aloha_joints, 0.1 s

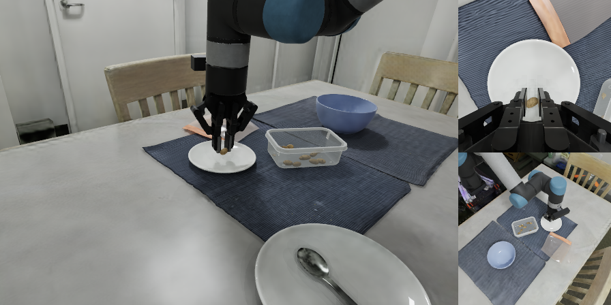R joints -179 -53 92 -130 -90 21, 659 141 47, 1 0 -100, -34 -94 0, 15. Camera 240 514 319, 65 -61 -46, -66 -75 5
[-3.132, -0.925, 1.611, -2.263, -1.573, 0.362, 0.17]

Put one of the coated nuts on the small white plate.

[-3.107, -0.891, 1.589, -2.268, -1.567, 0.414, 0.00]
